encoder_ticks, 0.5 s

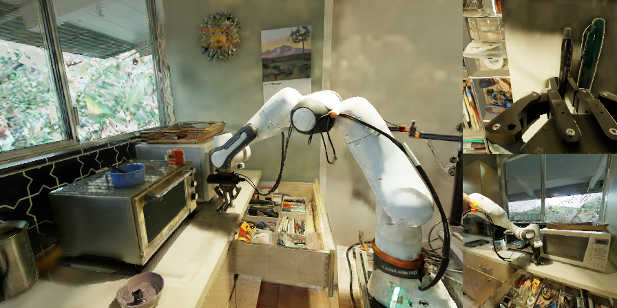R joints -3 30 -18 -99 7 129 61, 628 -232 19, -2 -6 -100, 100 9 -2, 19. Camera 193 758 508, 37 -90 -22, -93 -37 -5
2013,2387,1838,923,2126,3512,2744,19

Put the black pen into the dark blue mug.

2012,2391,1840,910,2127,3542,2737,0
